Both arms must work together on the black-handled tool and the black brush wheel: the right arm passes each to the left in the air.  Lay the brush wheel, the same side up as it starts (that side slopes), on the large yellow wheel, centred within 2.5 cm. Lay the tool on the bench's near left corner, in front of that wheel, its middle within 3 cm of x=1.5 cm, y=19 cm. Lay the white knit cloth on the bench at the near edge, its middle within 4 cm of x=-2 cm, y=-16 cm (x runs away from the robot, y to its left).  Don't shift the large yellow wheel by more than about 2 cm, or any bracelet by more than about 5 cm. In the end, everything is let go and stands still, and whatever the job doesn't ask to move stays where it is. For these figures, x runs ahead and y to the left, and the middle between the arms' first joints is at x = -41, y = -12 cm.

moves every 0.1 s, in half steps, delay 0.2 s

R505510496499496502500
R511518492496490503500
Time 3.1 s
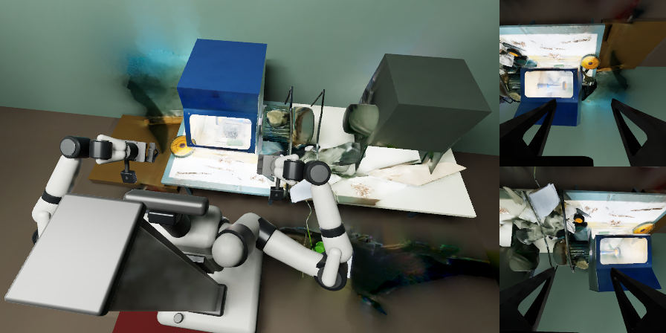C558 R524683364500581558400495507089e557683276 L405684380512582556401504515089e351683302

R519536490493484505500
R525548491491482509500
R521562500493482510492
R515566510493482508492
R509556512495484504500
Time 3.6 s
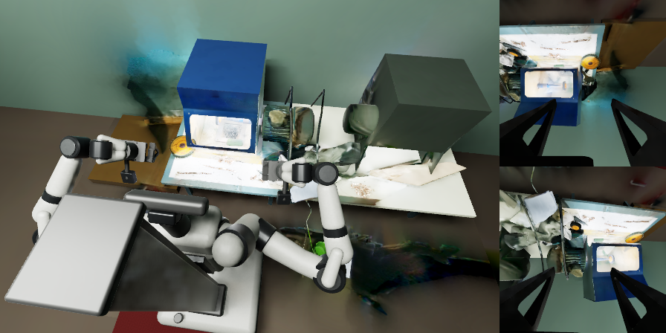C558 R527692363489585552401490496088e557686275 L405684380512582556401504515089e351683302

R502548522499488502491
R497552530502490501491
R494556536500490500495
R498522524503494499500
R496520528504496497490
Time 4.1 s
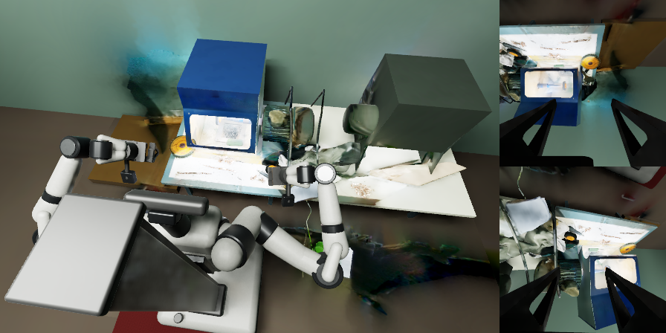C558 R528710367479586546402484486072e557693279 L405684380512582556401504515089e351683302

R491536538504496497490
R485554544502496501494
R493524530
R494518533505498498490
R489534542505498496490
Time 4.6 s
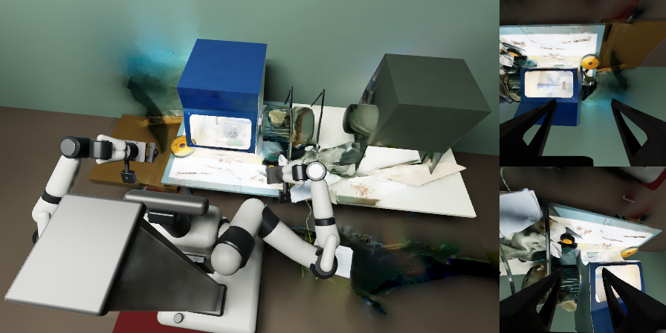C558 R525721375477586544403483483062e555701286 L405684380512582556401504515089e351683302

R481548547501496498494
R490522531e494514524
R496518537504498497490e493512526
R497536544504496493490
R480550549502492496494
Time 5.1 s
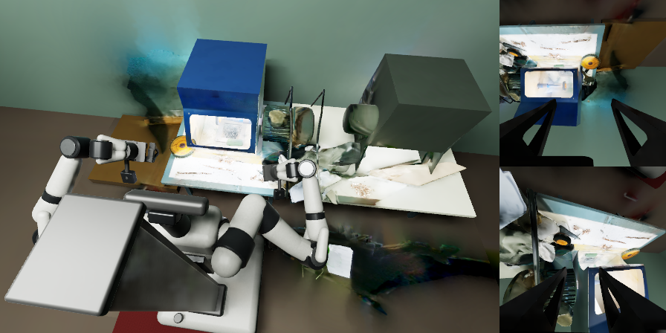C558 R522730383477586545403484481049e552708293 L405684380512582556401504515089e351683302

R494524533
R494524531501494494492e502496522
R496536541501488489492e526464523
R486548542500484491495
R502548542501480482494
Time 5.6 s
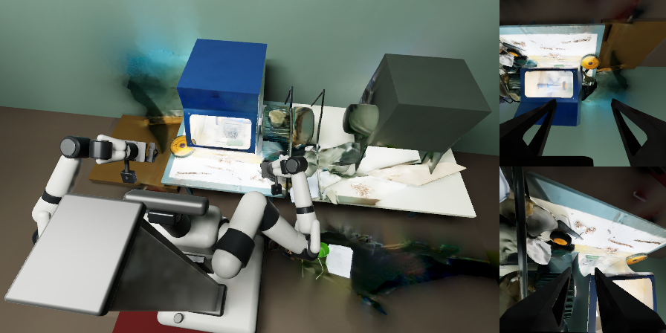C558 R518741393477586545404488475035e549711300 L405684380512582556401504515089e351683302

R506548544501474478495e542404557
R510524528500482484500e532420542
R524510531502484480500
R514518533503478479500
R501518519500482487500e501460537
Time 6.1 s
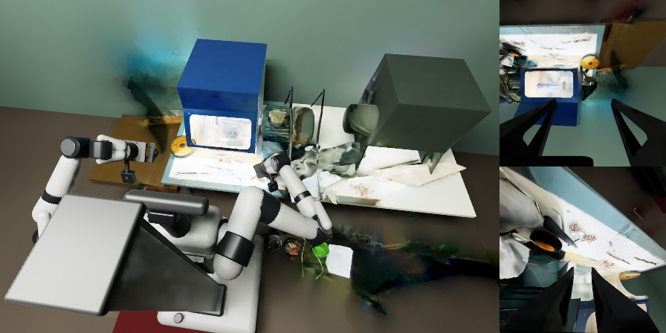C558 R514753400478589539410497457027e556696310 L405684380512582556401504515089e351683302

R500510521501482489495e505424546
R509508525502478483495
R526498528503482481500
R522486535505484482500
R506492531505482487500
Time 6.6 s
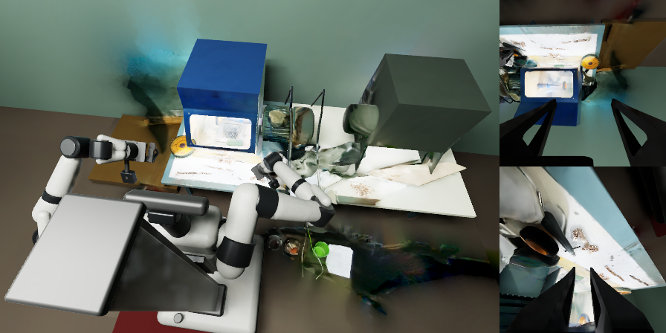C558 R512762401482593532420505441023e555682321 L405684380512582556401504515089e351683302

R500498521502482488500
R504492522503486490500
R503494520503486490500
R504498518503484490500
R503500515501482489500
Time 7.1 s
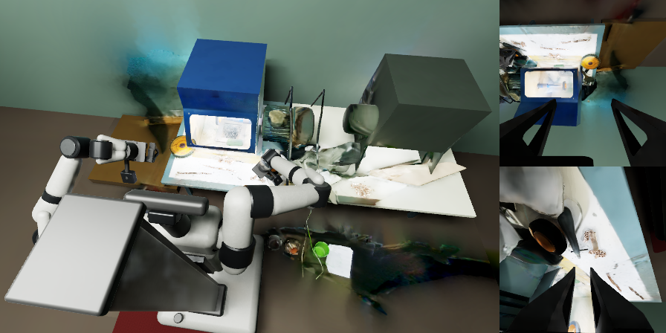C558 R513763404487594531429513430023e550668331 L405684380512582556401504515089e351683302

R501498514501484489500
R500492516504490493500
R501490512
R508494507
R510498503
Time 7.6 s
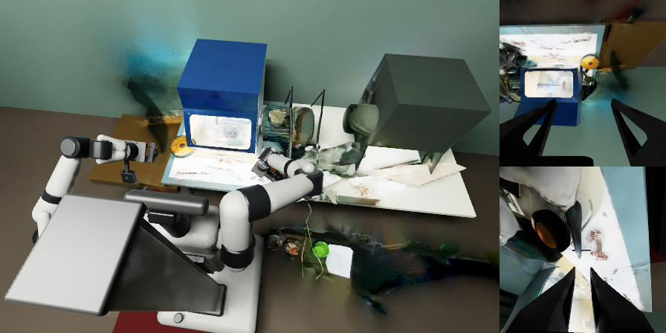C558 R513764406489595530439517423023e545663336 L405684380512582556401504515089e351683302

R510498503
R507496504
R507496504
R505498503
R504500500
hold
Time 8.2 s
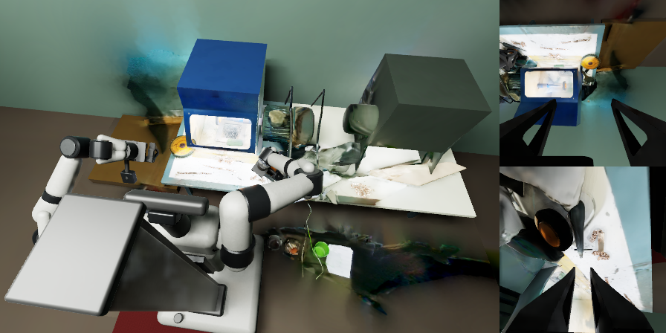C558 R513764407490595530439518423023e545662336 L405684380512582556401504515089e351683302

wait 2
R497510505
R497520510499502502500
R496532516
R490538515e470514529
R488534514500500500500e469508528
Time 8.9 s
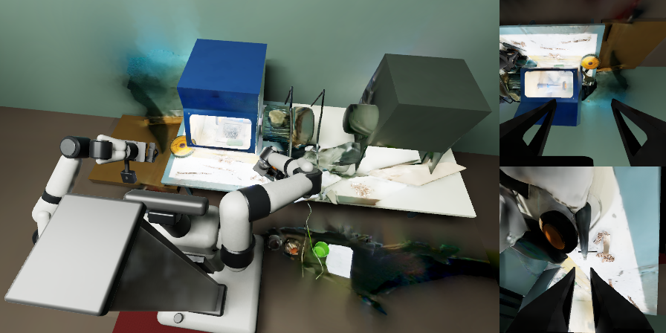C558 R515766409491595531438519424023e544663338 L405684380512582556401504515089e351683302

R489522508
R489510517
R493512512
R494514511e476498519
R494516506e473494520
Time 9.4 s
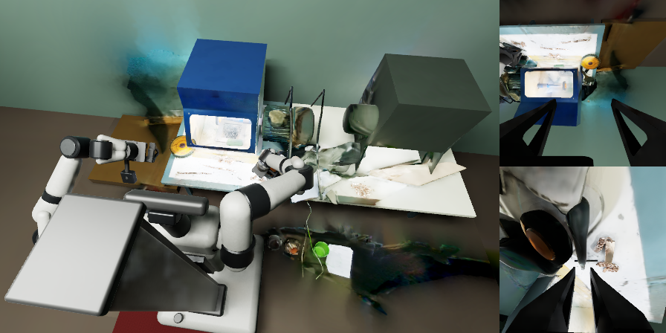C558 R514772410491595530438518423023e539666342 L405684380512582556401504515089e351683302

R494514506
R492508514
R494512506
R495510504e476494514
R496506503499502502477e479490514
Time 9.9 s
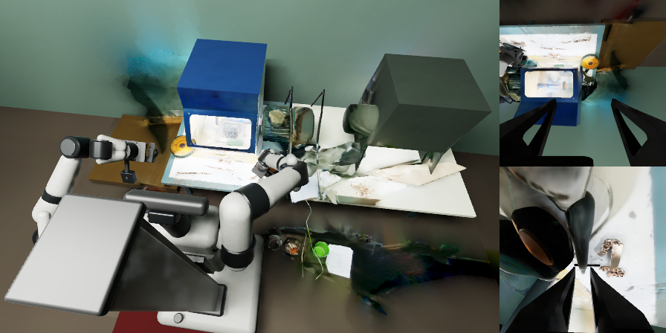C558 R514775412491595530438518423023e535666345 L405684380512582556401504515089e351683302

R496500503500500500477
R497494510501500498487
R496500503500500500488
R496500503500502500488
hold
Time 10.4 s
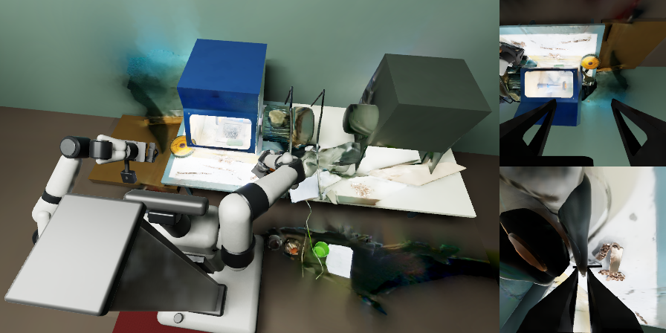C558 R513777411490595530438517423013e533665346 L405684380512582556401504515089e351683302

hold
hold
hold
R496488495 L503504499498500492500
R492478489499502502490 L504506500493500483500
R491452488496504507490 L504510500490500476500
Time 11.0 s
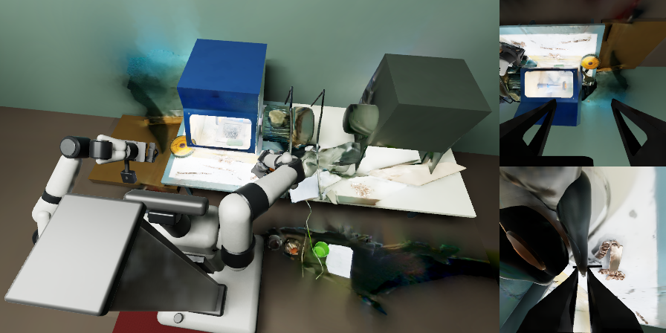C558 R513777412490595530438517424013e533665346 L405684380512582556401504516089e351683302

R507434492493510508490e509446487 L504508502490500472500
R506428489490518515490e514446483 L506512501488500471493
R491430488486524522490 L505512503487500470493e504528497
R479442480483526527490 L507514504487500470493e504530500
R481454476483524527490 L512504502489500469500
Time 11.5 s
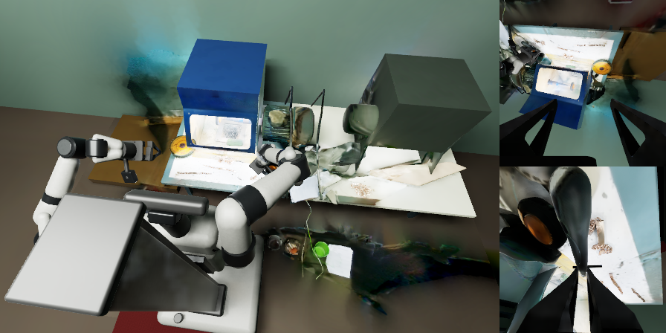C558 R509764410484595526430507429013e535656344 L407687380531582548405527515084e352685300

R483456477483526527490 L517504502490500467495
R480458478483526527490 L516514504486500467500
R477458479483526527490e529500475 L514514508487500470495
R477460480483526527490e532506474 L516514509487500470500e506524506
R480466482483526527490 L519518510484500471500e505528507
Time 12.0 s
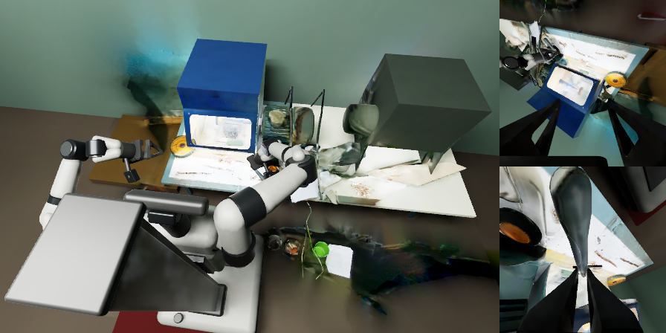C558 R502752405466593517417479448013e539652340 L411690381553576538416553512075e353691300

R483478477479526525490 L522514510488500471500
R476476485481526526490 L526512512488502471495
R471468495484526525490e523516483 L527518510486502472495
R471472495484526525490e526524482 L529520514485502474494
R473476495483526527490 L531520514485502474500
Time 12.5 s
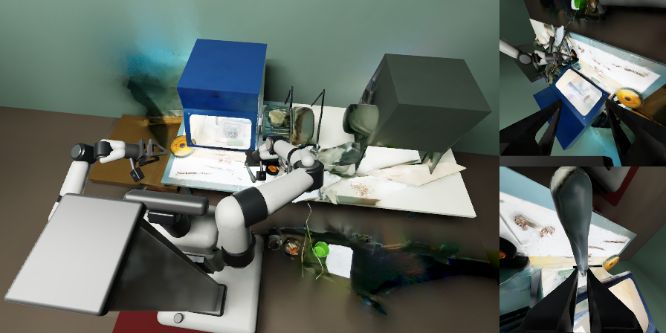C558 R495743403448584513416453473013e543653337 L417695382572564527433574504069e353695301

R476490485479526527490 L534524516482502474495
R473484495481526526490 L535524519484502475500
R471478503484526525490 L540526522483504477500
R469476506484526525490e517524486 L542528523483504477500
R467478510484526525490e517528486 L547530526482504479495e493480551
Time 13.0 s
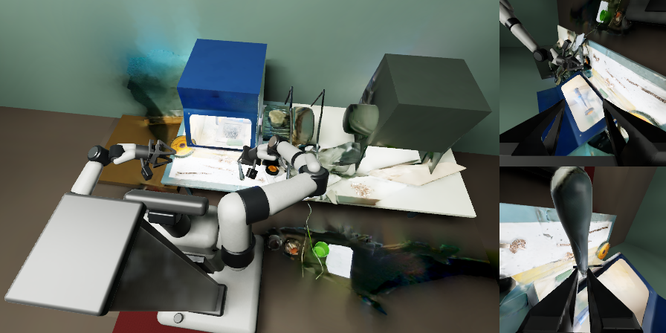C558 R486737402432572514427432500013e547657334 L426702386587547516453588493061e353695306

R469488503481526526490 L553532529482504479495
R472496501481526526490 L554530531484506480495
R472488505484524525490 L552526535486506483500
R482492504490516515490 L534510530494504490500
R483496502491514513490 L535498532497502489500
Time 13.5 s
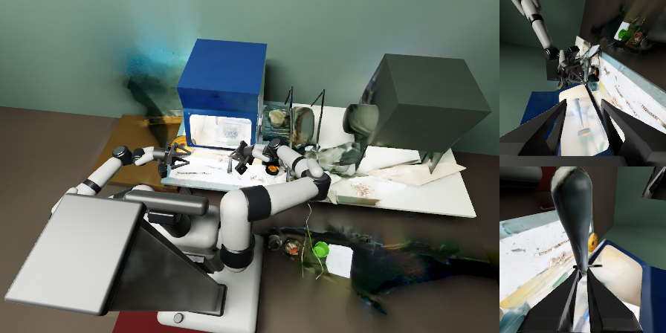C558 R477731406421557522448418525013e549661333 L439713390595531504471593477055e352691319

R482494504490516515490 L539510528493502487500
R481494501488516514490 L541520520492504489500
R487498500493510510490 L528510515495504493500
R491498500493508508490 L522504514498504495500
R492498502493510510490 L518506512497504496500
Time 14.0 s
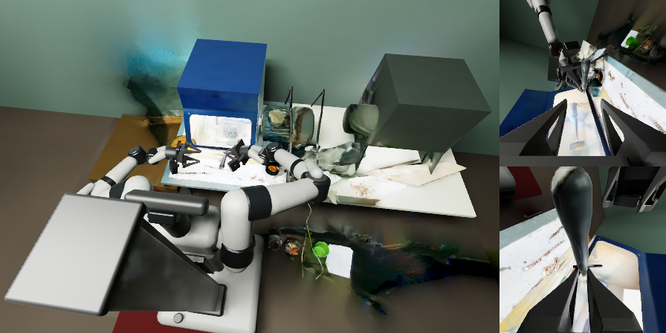C558 R472728408417549528463415538013e549663332 L448717396598522500479593469054e358697328

R488496501495508509490e506514494 L520510509496502495500
R489500499496506507490e506514494 L515508506
R496500500494506506490 L513506505499502497500
R499500502495506504490 L511508504
R496498503498506504490 L511508504498502499500
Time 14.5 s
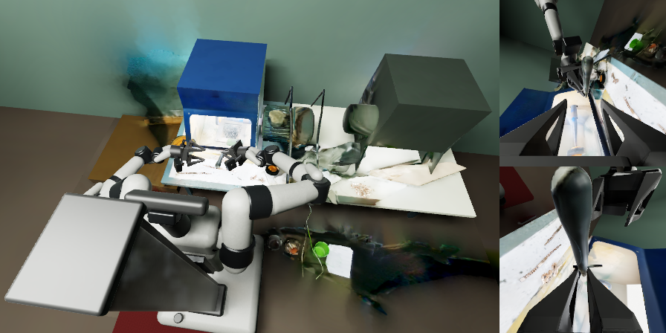C558 R469728408416544530471415544013e550665332 L452719399598518498482593467054e363701332

R495496502498506504490 L511506504498504499500
R496496500497506505490 L510508503496504498500
L508502502
L504500500
hold
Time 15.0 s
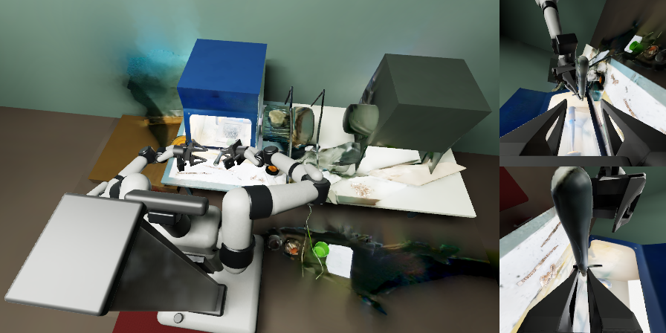C558 R468727409416543533476415547013e550666332 L454721400598517496483592465054e365703334

hold
hold
hold
hold
hold
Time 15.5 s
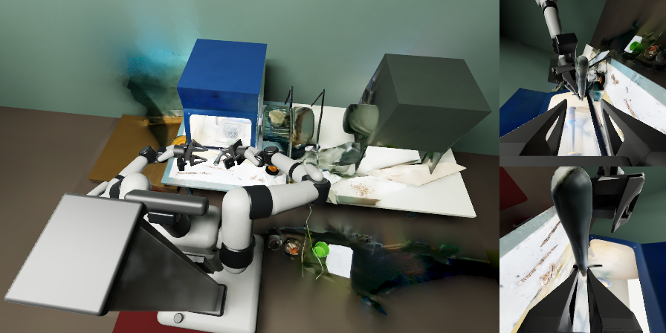C558 R468726409416542534476415547013e550666331 L454721400598517496483592466054e366704334

hold
L509500496502500501500
L519498494504498502500
L534494491505498503500
L539498491505498503500
L532498495
L527502496
L522506496502500501500
L522506498
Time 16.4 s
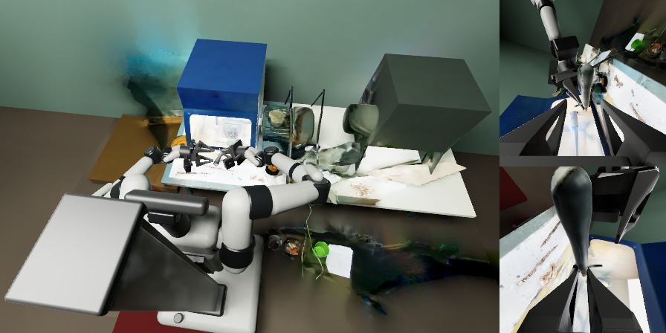C558 R468726409416542534477415547013e550666331 L462719398598519497481593469054e367706334

L518502501
L515502501
L513504500
L514504499
L513502500
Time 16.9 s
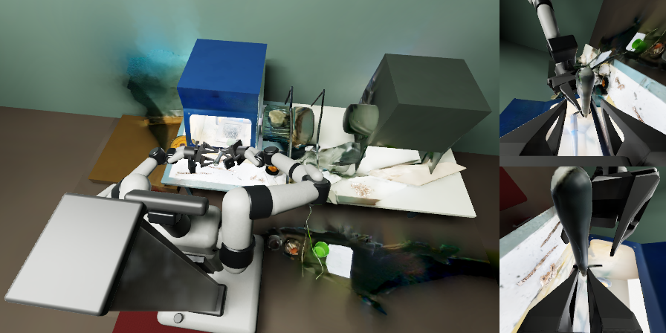C558 R468726409416542534477415547013e550666331 L466721398598519497481593469054e370709334

L509500500
L504500500502500501460
L503502499501498503460
L503502499499498502460
L502498501500500500481
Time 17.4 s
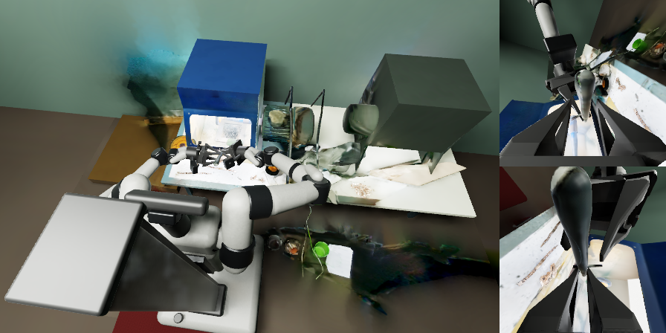C558 R468726409416542534477415547013e550666331 L468721398598519497481593469030e371710334

L500498500500500500482
L500500500500500500482
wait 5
R498502499498498499533
R498502499498500499533
R502500501500500500527
R502500501500500500508
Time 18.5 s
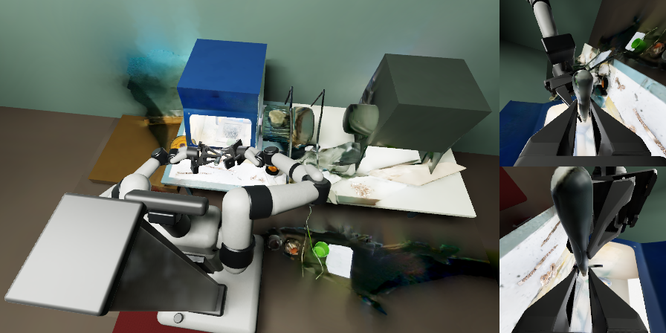C558 R468727409416542534477415548027e550666331 L468721398598520497480593469019e371710334

hold
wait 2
R513494498502496496500 L488498501501500503490
R524490493503494490500 L477498501503500506490
R544492485505486478500 L457498504506502515490
R563492484507482470500 L445498504507504517490
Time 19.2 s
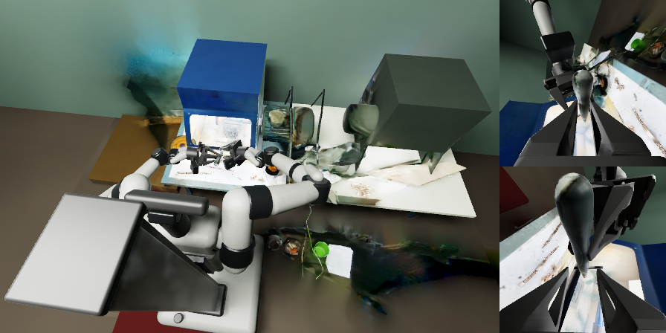C558 R468727408415543532475416547044e550665331 L467722398598521497479593469019e370709334

R561498488508480468508 L434508508509504521490
R557508495506482469508 L429518509510504524490
R540506497505486478505e506494494 L443520508506502519490
R534506500507488479506e505498496 L444522511505502521490
R534510496505486478506 L440526510506504522490
